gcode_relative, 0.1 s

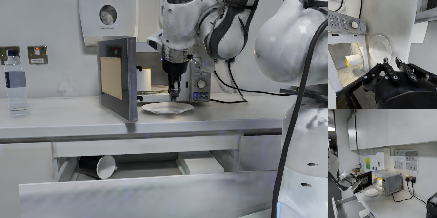R 523 20 83, 61 -20 -77, -73 24 -64, 33. Camera -352 425 214, 90 -39 -18, -40 -92 -1

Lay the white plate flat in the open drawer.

G91 G1 X5.6 Y-2.1 Z-11.1 A0.0 B0.0 C0.0 S32.4
